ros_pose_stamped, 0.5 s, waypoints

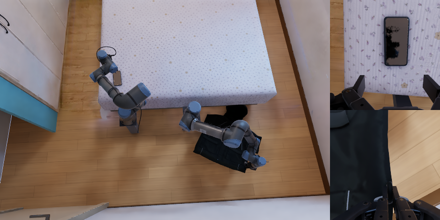R -515 -834 310, -9 7 -99, -58 -82 -1, 9. L 377 429 728, 0 0 -100, 9 -100 0, 87. Camera -586 5 2521, 31 -3 -95, -6 -100 1
right_pose: {position: {x: -0.5145, y: -0.8345, z: 0.3102}, orientation: {x: -0.951, y: 0.303, z: 0.055, w: 0.021}}
right_gripper: {position: 0.0091}
left_pose: {position: {x: 0.3768, y: 0.4293, z: 0.7277}, orientation: {x: 0.999, y: 0.045, z: -0.001, w: 0.000}}
left_gripper: {position: 0.0874}

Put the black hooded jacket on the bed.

right_pose: {position: {x: -0.5066, y: -0.8542, z: 0.5068}, orientation: {x: -0.931, y: 0.356, z: 0.078, w: 0.032}}
right_gripper: {position: 0.0000}
left_pose: {position: {x: 0.3768, y: 0.4292, z: 0.7274}, orientation: {x: 0.999, y: 0.045, z: -0.002, w: 0.000}}
left_gripper: {position: 0.0876}
